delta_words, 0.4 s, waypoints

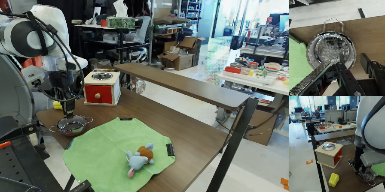R -269 338 563, 1 100 -1, -62 1 78, 37. Camera 387, 1 42 91, 100 -2 0

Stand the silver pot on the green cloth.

R left 3 down 27 away 3 tipaway 1 cw 1 tipleft 1 close 1
